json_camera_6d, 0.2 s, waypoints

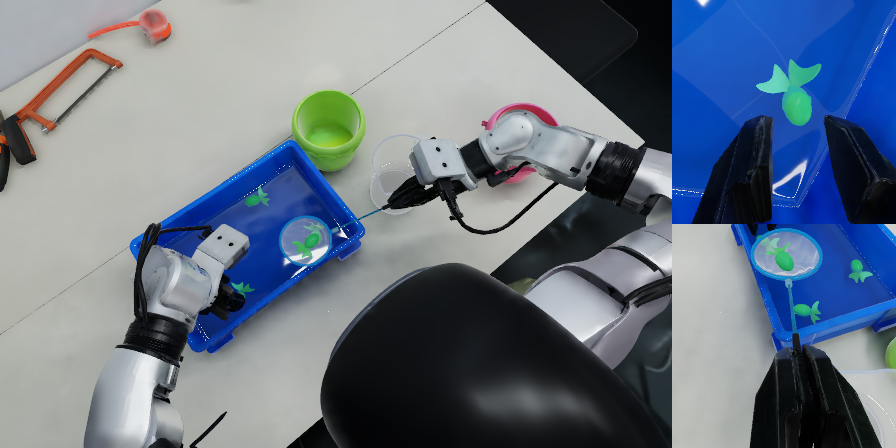R 82 -30 613, -78 42 46, -31 -90 29, 4. L -156 109 674, 25 28 93, 83 43 -36, 31. Camera 726, 0 -31 -95
{"right": {"position": [0.082, -0.030, 0.613], "rotation": [-0.538, -0.088, -0.838, -0.309, -0.905, 0.293], "gripper": 0.004}, "left": {"position": [-0.156, 0.109, 0.674], "rotation": [0.502, -0.856, 0.126, 0.828, 0.432, -0.358], "gripper": 0.031}}

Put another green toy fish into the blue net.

{"right": {"position": [0.082, -0.030, 0.614], "rotation": [-0.537, -0.087, -0.839, -0.310, -0.905, 0.292], "gripper": 0.000}, "left": {"position": [-0.153, 0.113, 0.691], "rotation": [0.478, -0.868, 0.136, 0.841, 0.407, -0.357], "gripper": 0.031}}
